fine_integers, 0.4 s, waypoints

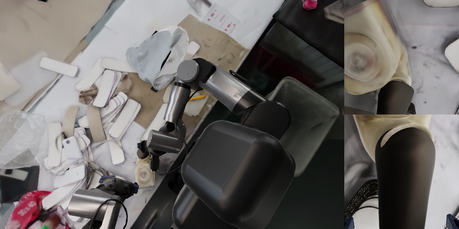R 280 81 137, 23 27 -93, 72 60 35, 70. L 262 243 261, 1 1 -100, 94 33 1, 89. Camera 187 -4 1037, 9 -13 -99, -81 -58 0
28012,8067,13728,12594,27181,5369,6956,26215,24320,26074,18121,25645,117,8875

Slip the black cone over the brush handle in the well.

28017,5872,21412,12550,27154,5429,7112,26207,24316,26066,18126,25644,106,8956
